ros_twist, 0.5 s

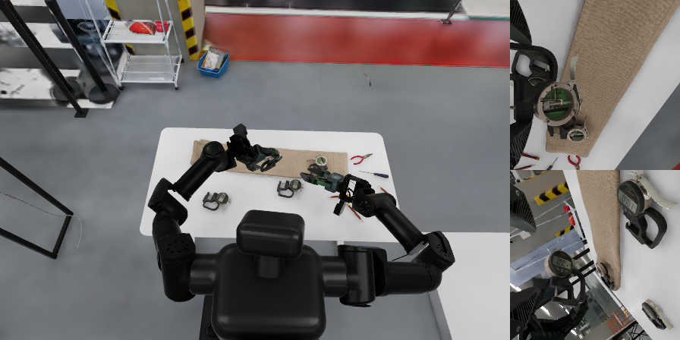R 497 -169 190, 53 80 -28, -62 59 52, 67. L 539 -25 168, 23 -52 -82, 24 -79 56, 85. Camera -153 37 1304, 50 0 -86, 2 -100 1

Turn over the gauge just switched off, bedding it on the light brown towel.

right_twist: {linear: {x: -0.012, y: -0.006, z: -0.031}, angular: {x: 0.06, y: 0.40, z: -0.24}}
right_gripper: {position: 0.028}
left_twist: {linear: {x: 0.054, y: 0.093, z: -0.061}, angular: {x: 0.34, y: -0.32, z: -0.08}}
left_gripper: {position: 0.044}
